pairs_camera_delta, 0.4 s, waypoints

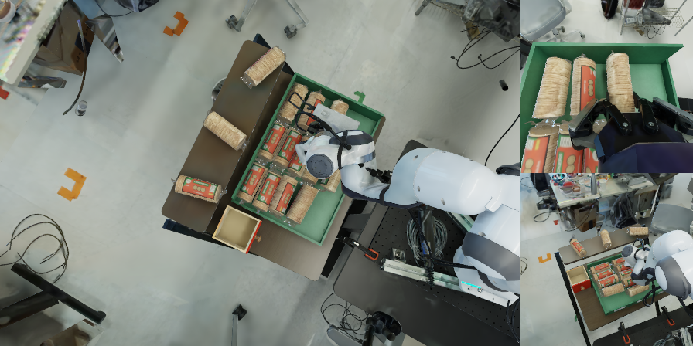R 239 -150 1201, 26 -39 88, 90 42 -7, 53. Camera 1225, 0 -12 -99

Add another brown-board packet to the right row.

position x=-21 y=+2 z=+8 rotation rx=+0.2 ry=-1.2 rz=-1.6 grip=-39
